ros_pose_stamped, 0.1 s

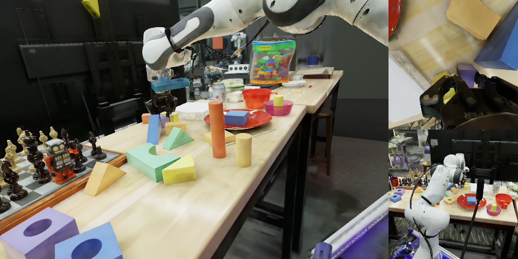R 745 261 24, 6 0 -100, 0 100 0, 35. Camera -72 596 275, 82 -48 -32, -52 -85 -8
pose: {position: {x: 0.7447, y: 0.2615, z: 0.0235}, orientation: {x: 0.001, y: 1.000, z: -0.001, w: 0.030}}
gripper: {position: 0.0351}

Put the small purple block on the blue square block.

pose: {position: {x: 0.7457, y: 0.2613, z: 0.0425}, orientation: {x: 0.001, y: 1.000, z: 0.001, w: 0.030}}
gripper: {position: 0.0004}
